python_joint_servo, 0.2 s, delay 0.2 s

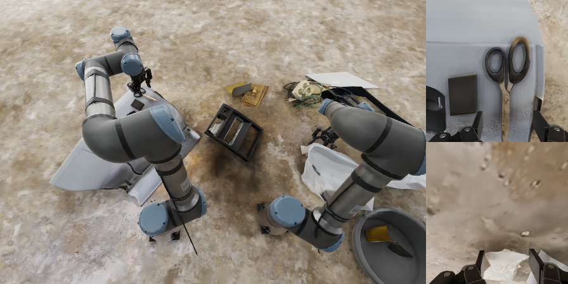R joints -124 -121 -100 -79 108 33, 362 -565 17, -23 53 -82, -95 -32 5, 57. L joints -70 -109 -81 -81 90 -35, 631 348 252, 0 0 -100, 82 -57 0, 64. Camera -118 36 1047, 47 -3 -88, -6 -100 0
right.servo_j([-2.167, -2.113, -1.749, -1.387, 1.890, 0.574])
right.gripper.move(0.057)
left.servo_j([-1.228, -1.899, -1.409, -1.410, 1.573, -0.619])
left.gripper.move(0.064)

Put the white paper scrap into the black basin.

right.servo_j([-2.141, -2.112, -1.697, -1.433, 1.903, 0.597])
right.gripper.move(0.016)
